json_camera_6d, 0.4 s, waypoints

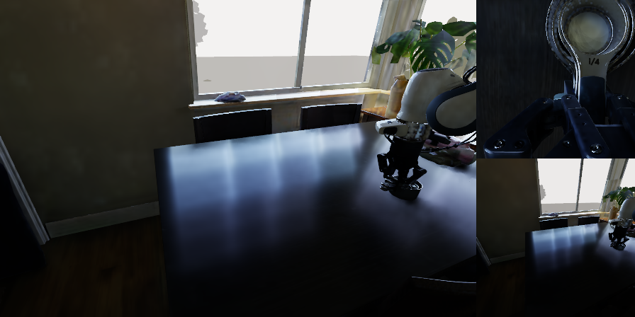R 488 86 737, 0 90 44, 42 40 -82, 28. Camera 444, 1 -90 -44
{"arm": {"position": [0.488, 0.086, 0.737], "rotation": [0.908, -0.184, 0.377, 0.419, 0.400, -0.815], "gripper": 0.028}}

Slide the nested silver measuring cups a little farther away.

{"arm": {"position": [0.486, 0.079, 0.751], "rotation": [0.943, -0.137, 0.304, 0.333, 0.412, -0.848], "gripper": 0.000}}
